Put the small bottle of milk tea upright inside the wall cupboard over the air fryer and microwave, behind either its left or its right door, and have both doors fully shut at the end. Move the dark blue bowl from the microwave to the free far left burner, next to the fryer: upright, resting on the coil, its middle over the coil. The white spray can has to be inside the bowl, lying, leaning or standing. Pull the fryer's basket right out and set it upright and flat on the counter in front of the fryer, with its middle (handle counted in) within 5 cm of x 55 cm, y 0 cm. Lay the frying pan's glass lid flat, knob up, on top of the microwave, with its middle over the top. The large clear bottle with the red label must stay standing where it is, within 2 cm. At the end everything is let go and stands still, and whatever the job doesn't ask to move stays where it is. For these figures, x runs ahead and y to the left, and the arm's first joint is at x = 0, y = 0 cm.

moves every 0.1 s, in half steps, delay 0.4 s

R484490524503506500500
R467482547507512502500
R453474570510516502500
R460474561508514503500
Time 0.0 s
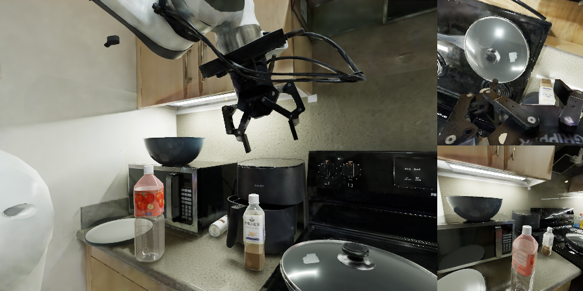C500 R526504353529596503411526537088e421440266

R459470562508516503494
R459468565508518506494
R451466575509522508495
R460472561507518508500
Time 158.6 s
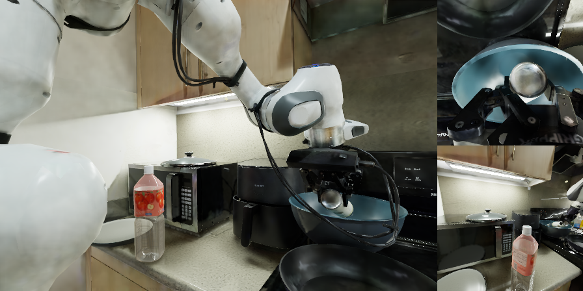C500 R575541390526591531425499567054e459438323

R505522496
R506520495
R505518493
R505520493
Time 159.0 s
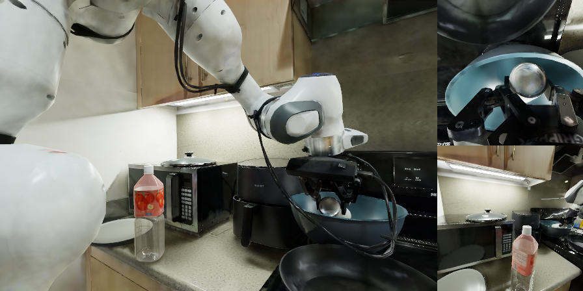C500 R574546390525592530425498566054e460440326

R503518495
R503514495
R503508495
R503504495
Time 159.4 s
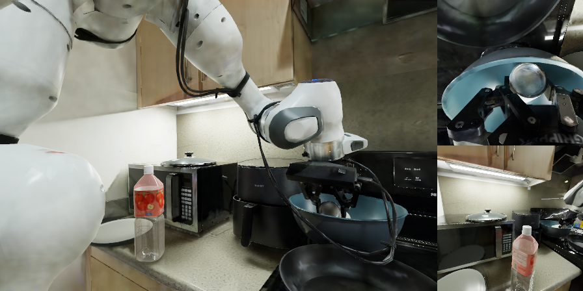C500 R574548390525592530425498566054e461441328

R503502495
R502502493499500496520
R499502496500500497520
R497500497499500498520
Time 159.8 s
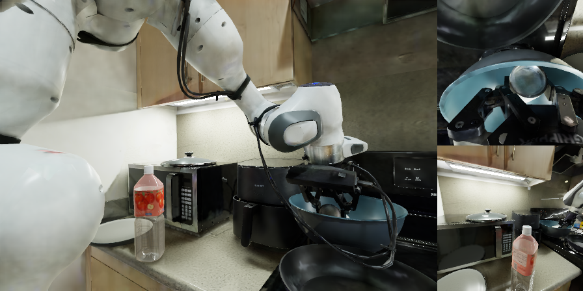C500 R574550390525592530425499566054e461441329

R496500498500498500514
R493502498500498500505
R493502498
R494500500
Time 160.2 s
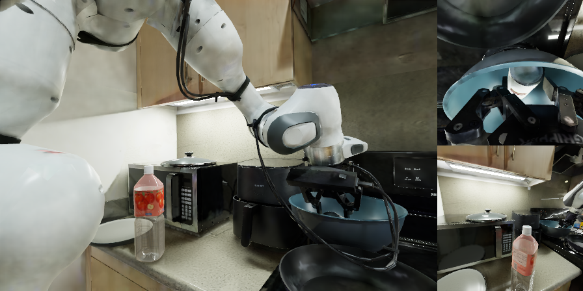C500 R575550390527591530426500567060e461441329

R494498500
R497496500
hold
hold
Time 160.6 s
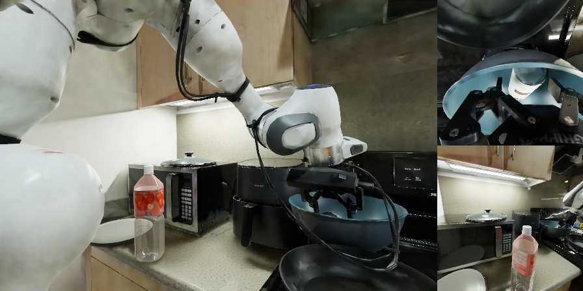C500 R575551390528591530425501566075e461441329

hold
hold
hold
hold
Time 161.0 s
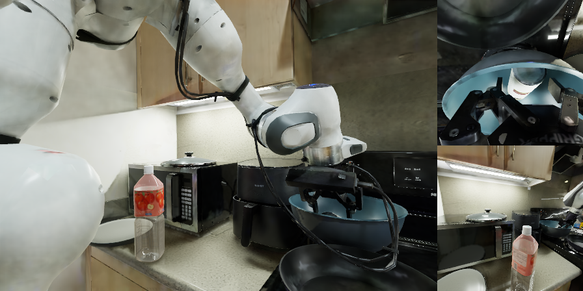C500 R574550390528591530425501566075e461441328

hold
R497454497
R495406494
R460384509
R420382524505500506500
R394420537508500509500
R380460539508498512500
